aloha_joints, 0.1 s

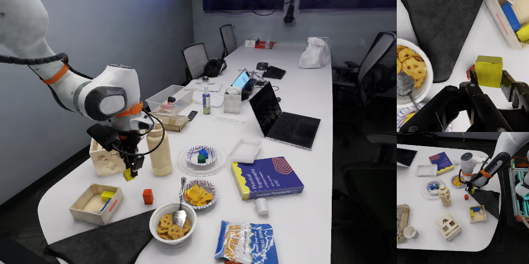R joints 41 14 -34 -143 19 146 11, 432 49 187, -14 4 -99, 36 93 -1, 33. Camera 36 -407 677, 76 38 -53, 42 -91 -4
[0.715, 0.237, -0.591, -2.489, 0.336, 2.544, 0.190, 0.38]

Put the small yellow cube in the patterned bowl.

[0.509, 0.279, -0.505, -2.365, 0.415, 2.508, -0.458, 0.00]
